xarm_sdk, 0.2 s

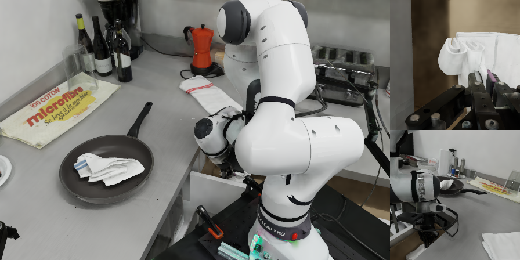R 365 -229 124, -2 -47 -88, -47 78 -41, 9. Camera -261 488 1088, 60 -50 -62, -64 -77 0
arm.set_servo_cartesian([364.7, -228.8, 124.3, -155.3, -13.4, -155.3])
arm.set_gripper_position(90)

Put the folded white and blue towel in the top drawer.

arm.set_servo_cartesian([362.7, -240.6, 105.5, -154.2, -14.6, -156.0])
arm.set_gripper_position(0)
